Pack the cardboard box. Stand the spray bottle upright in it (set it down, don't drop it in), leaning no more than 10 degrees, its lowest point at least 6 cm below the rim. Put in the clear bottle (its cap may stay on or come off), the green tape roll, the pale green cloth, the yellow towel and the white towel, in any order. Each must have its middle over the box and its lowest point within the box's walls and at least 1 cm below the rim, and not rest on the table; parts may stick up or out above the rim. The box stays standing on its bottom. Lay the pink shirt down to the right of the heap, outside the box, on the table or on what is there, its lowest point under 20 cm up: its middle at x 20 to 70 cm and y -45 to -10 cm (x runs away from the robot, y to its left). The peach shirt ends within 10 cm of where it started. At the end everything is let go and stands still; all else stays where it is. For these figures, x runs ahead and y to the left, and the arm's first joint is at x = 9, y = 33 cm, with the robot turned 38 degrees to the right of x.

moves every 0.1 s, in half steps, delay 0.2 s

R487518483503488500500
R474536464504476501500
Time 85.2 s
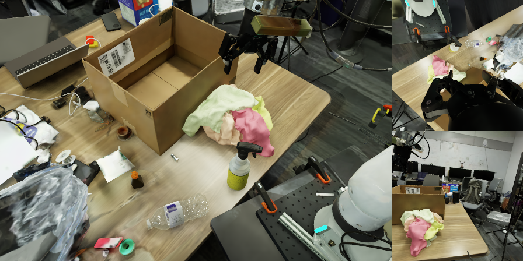C554 R525639397483595475407476471084e603550317

R462554450509466501500
R456564444510460503500
R457566443510458503500
R459566444510458503500
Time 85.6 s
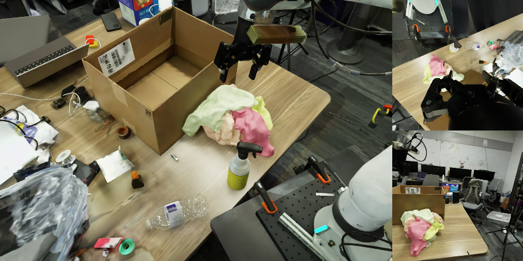C554 R520645391486596475412476459084e602550317

R461564445510458503500
R461564448510458503500
R461564448510456503500
R461564448512456504500
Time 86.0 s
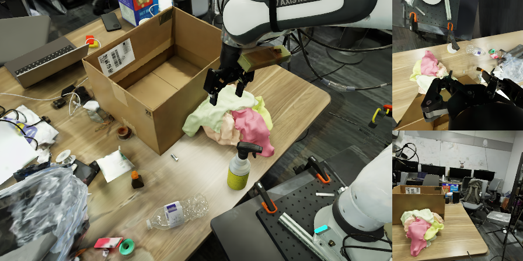C554 R513654382490597476423478440084e600550318

R461564448513456502500
R461564448513456502500
R461562448512456501500
R460562449510456503500
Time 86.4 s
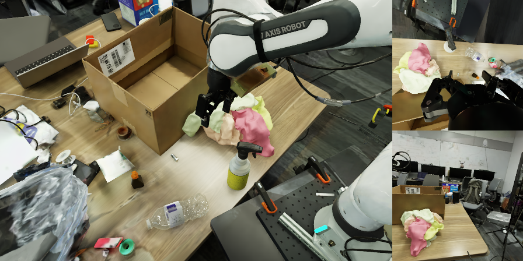C554 R507663373494598479438480424084e597550319

R459564451510456503500
R459564451510456503500
R459564451510456503500
R457564450510456503500
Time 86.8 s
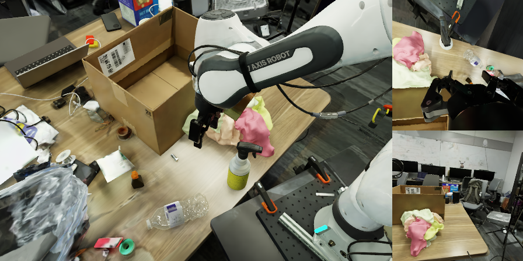C554 R501671365496598482453483413084e593550322

R457564450510456503500
R456564449510456503500
R456564449510456503500
R454564447510456503500
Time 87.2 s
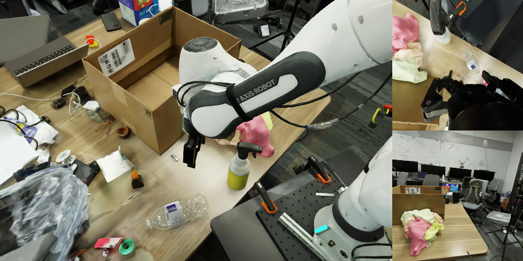C554 R494682356499599487476487404084e586551326

R452564446510456503500
R450562447509456504500
R447562447508456503500
R446558452508460503500
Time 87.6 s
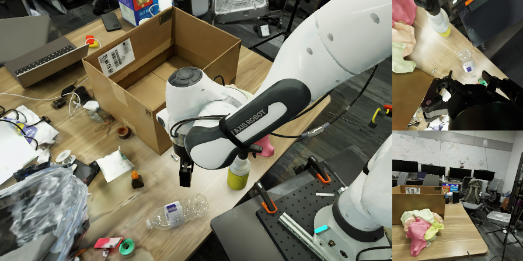C554 R489690348501600492494492400084e579553329

R454542465505470503500
R458538470503476502500
R460532474503478502500
R462528478503480502500
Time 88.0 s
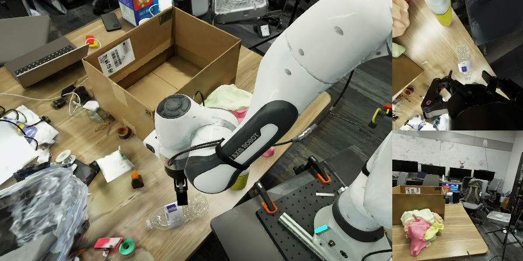C554 R484699340501600496515496401084e571556333

R465524477503484502500
R470518483503488502500
R472514487503490502500
R475512490503492502500
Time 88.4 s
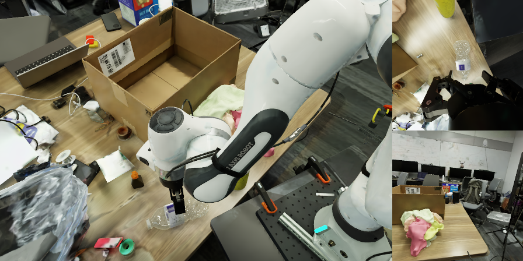C554 R481703336501600497525497403084e566558335

R477512491503492502500
R479512492503492502500
R479514492504492501500
R479512495504494501500
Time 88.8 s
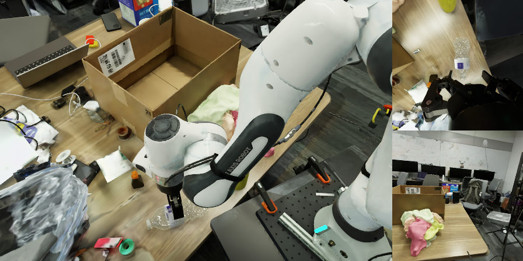C554 R479704335501600498529498404084e564559336

R481508499
R483504503
R487500505
R488500506
